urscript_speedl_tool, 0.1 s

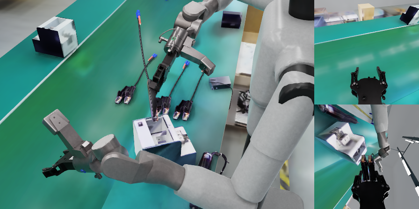R -11 551 728, -44 43 -79, -1 -88 -47, 51. L -288 683 557, -69 57 44, 54 0 84, 70. Camera 797, 0 64 76, 100 0 0

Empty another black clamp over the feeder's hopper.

speedl(in_tool([0.015, 0.021, 0.000, -0.16, 0.05, -0.76]), a=5) # right
rq_move(222) # right
speedl(in_tool([0.000, 0.000, 0.000, 0.00, 0.00, 0.00]), a=5) # left
rq_move(0) # left
